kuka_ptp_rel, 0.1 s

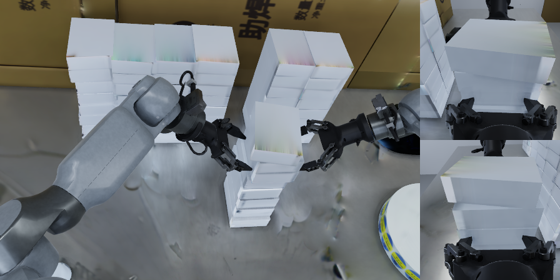R joints 7 32 -54 69 49 5 -71, 527 -173 228, 0 82 -58, 100 0 0, 89. L joints 9 -62 25 -75 -20 23 62, 527 -66 229, 0 -82 -58, -100 0 1, 89. Camera -4 202 1010, 58 -19 -79, -11 -98 15

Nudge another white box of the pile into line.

R: PTP_REL {A1 0.87, A2 0.49, A3 -1.08, A4 -0.32, A5 0.47, A6 0.02, A7 0.26}
L: PTP_REL {A1 -0.27, A2 0.08, A3 -0.05, A4 0.52, A5 -0.04, A6 -0.30, A7 0.39}
